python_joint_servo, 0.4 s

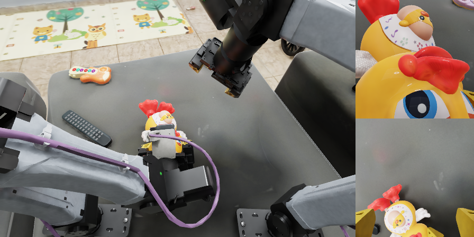R joints 35 83 81 -64 9 65, 286 -61 225, 41 10 -91, -46 -84 -30, 75. L joints -79 81 24 -15 -61 -77, 182 50 73, 89 2 -45, 8 -99 12, 82. Camera -70 26 551, 58 0 -81, 3 -100 2
right.servo_j([0.610, 1.457, 1.421, -1.124, 0.152, 1.127])
right.gripper.move(0.075)
left.servo_j([-1.381, 1.411, 0.420, -0.260, -1.073, -1.344])
left.gripper.move(0.082)

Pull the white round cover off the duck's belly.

right.servo_j([0.616, 1.636, 1.530, -1.261, -0.130, 1.392])
right.gripper.move(0.066)
left.servo_j([-1.413, 1.564, 0.341, 0.105, -1.286, -1.243])
left.gripper.move(0.041)
